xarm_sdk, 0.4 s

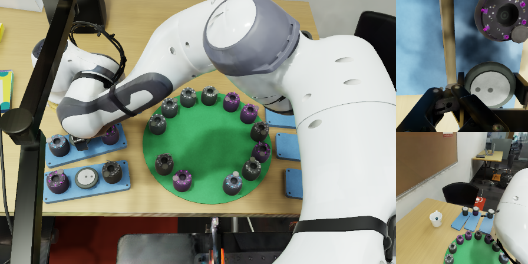R 496 428 39, 1 2 -100, -96 -28 -2, 61. Camera -12 202 877, 53 -10 -84, -5 -100 9
arm.set_servo_cartesian([495.8, 427.6, 39.3, -179.1, 0.8, -73.8])
arm.set_gripper_position(586)

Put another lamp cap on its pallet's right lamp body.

arm.set_servo_cartesian([492.4, 417.8, 88.8, -180.0, -0.4, -74.3])
arm.set_gripper_position(202)
